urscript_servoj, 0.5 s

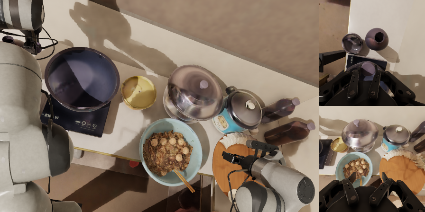R joints -3 -63 -9 -162 -3 125 -8, 343 -358 395, 46 1 -89, 0 -100 -1, 88. L joints 20 14 -1 -91 0 104 -81, 595 518 359, 0 1 -100, 98 17 0, 45. Camera 76 227 1175, 44 -26 -86, 13 -93 34
servoj([-0.0494, -1.1002, -0.1489, -2.8200, -0.0552, 2.1803, -0.1451]) # right
rq_move(0) # right
servoj([0.3574, 0.2394, -0.0094, -1.5853, 0.0016, 1.8112, -1.4155]) # left
rq_move(124) # left

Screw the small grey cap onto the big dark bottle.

servoj([0.3807, 0.3810, 0.0256, -1.3612, -0.0182, 1.7268, -1.5066]) # left
rq_move(238) # left
